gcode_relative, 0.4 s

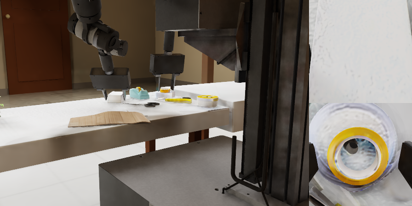R 568 -243 49, 16 -3 -99, -17 -99 0, 68. L 615 -1 24, 49 -41 -77, -64 -77 0, 76. Camera -644 644 265, 81 -55 -19, -56 -83 0

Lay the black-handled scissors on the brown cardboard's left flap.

T1 G91 G1 X0.2 Y0.6 Z10.2 A0.0 B0.0 C0.0 S86.0
T2 G91 G1 X-3.9 Y3.6 Z12.9 A-0.2 B-0.1 C-0.1 S86.0
